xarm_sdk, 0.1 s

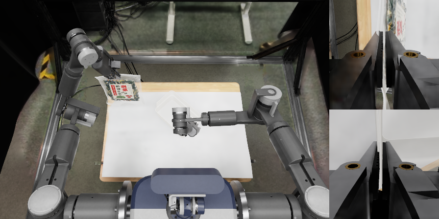R 434 -105 122, 41 -28 -87, 71 70 11, 2. L 544 251 421, 20 -18 -96, -98 0 -20, 2. Camera -47 39 1350, 42 1 -91, 0 -100 -1
right.set_servo_cartesian([433.6, -105.2, 121.7, 172.7, 29.2, 130.8])
right.set_gripper_position(27)
left.set_servo_cartesian([543.5, 251.1, 421.3, -168.1, -10.1, -92.3])
left.set_gripper_position(27)

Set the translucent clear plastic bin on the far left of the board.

right.set_servo_cartesian([448.6, -73.1, 116.8, 172.3, 27.4, 135.5])
right.set_gripper_position(0)
left.set_servo_cartesian([543.4, 251.1, 421.1, -168.2, -10.1, -92.3])
left.set_gripper_position(0)
